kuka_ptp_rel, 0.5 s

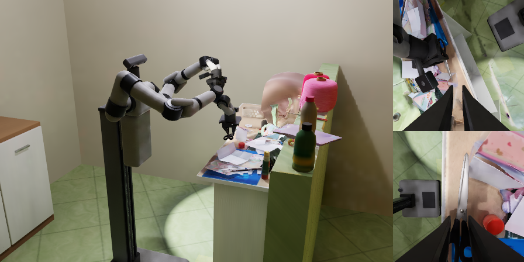R joints -65 1 -59 -89 5 69 -63, 445 156 59, 0 30 -95, 100 0 -1, 24. L joints 49 95 105 -119 50 -3 -99, 341 246 231, 19 -46 -87, -82 42 -40, 12. Camera 893 -1667 754, -31 89 -34, 94 33 0

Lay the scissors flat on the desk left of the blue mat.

R: PTP_REL {A1 2.62, A2 -0.76, A3 -1.06, A4 1.33, A5 -0.97, A6 -1.20, A7 1.74}
R: GRIP(0.0)
L: PTP_REL {A1 -1.53, A2 0.05, A3 -3.15, A4 0.44, A5 0.88, A6 1.90, A7 0.00}
L: GRIP(10.9)
